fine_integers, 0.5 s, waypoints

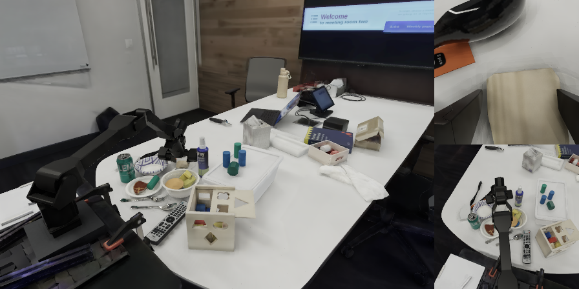R 564 272 17, 42 30 -86, 58 -82 0, 59. Camera -63 -586 617, 64 63 -44, 70 -72 -1
56376,27238,1660,-27454,-8753,-7612,5854

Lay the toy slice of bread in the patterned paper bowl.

49355,30606,9346,-28969,-6080,-6561,4444
